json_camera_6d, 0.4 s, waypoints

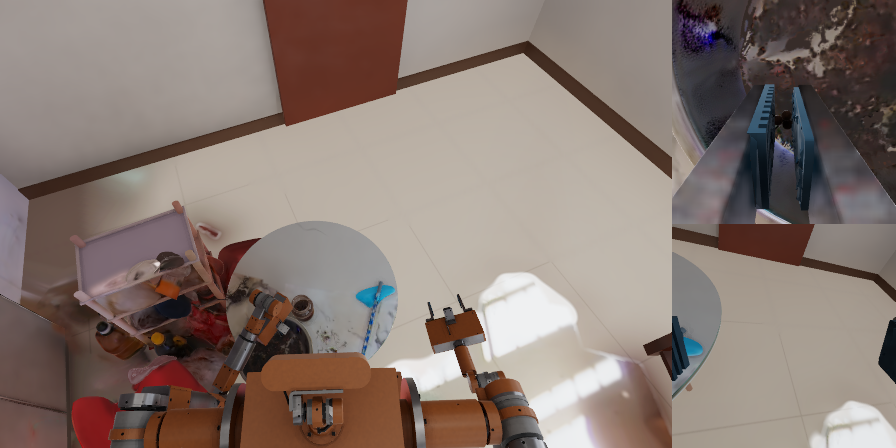R 357 261 1270, -4 -59 81, 94 -30 -17, 88. L -201 386 1393, 14 58 81, -54 72 -43, 8. Camera 1470, -2 -55 -83
{"right": {"position": [0.357, 0.261, 1.270], "rotation": [-0.344, -0.753, -0.561, 0.938, -0.300, -0.173], "gripper": 0.088}, "left": {"position": [-0.201, 0.386, 1.393], "rotation": [0.831, 0.377, -0.409, -0.540, 0.724, -0.429], "gripper": 0.008}}

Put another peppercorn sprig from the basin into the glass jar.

{"right": {"position": [0.357, 0.261, 1.270], "rotation": [-0.344, -0.753, -0.561, 0.938, -0.300, -0.173], "gripper": 0.088}, "left": {"position": [-0.134, 0.262, 1.384], "rotation": [0.840, 0.440, -0.317, -0.542, 0.709, -0.451], "gripper": 0.002}}
